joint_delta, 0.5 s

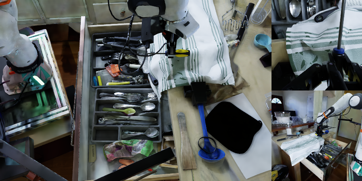R joints -11 11 -14 -120 3 137 0, 545 -247 86, 9 -5 -100, 45 89 0, 21. Camera 208 -688 808, 18 42 -89, 92 -39 0

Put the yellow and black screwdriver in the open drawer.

R480442467421495515441479
